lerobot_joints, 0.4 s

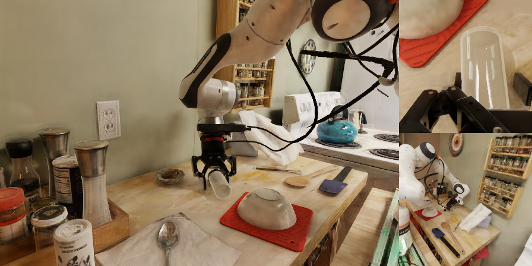R joints -121 -51 128 -108 65 95 12, 463 230 12, -47 39 -79, 62 78 1, 66. Camera 51 752 336, 66 -71 -23, -73 -69 3
{"j1.pos": -120.6, "j2.pos": -50.8, "j3.pos": 127.7, "j4.pos": -107.5, "j5.pos": 65.0, "j6.pos": 95.1, "j7.pos": 11.8, "grip.pos": 75}

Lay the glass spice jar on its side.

{"j1.pos": -96.5, "j2.pos": -45.3, "j3.pos": 116.3, "j4.pos": -124.1, "j5.pos": 64.7, "j6.pos": 117.3, "j7.pos": 17.3, "grip.pos": 74}
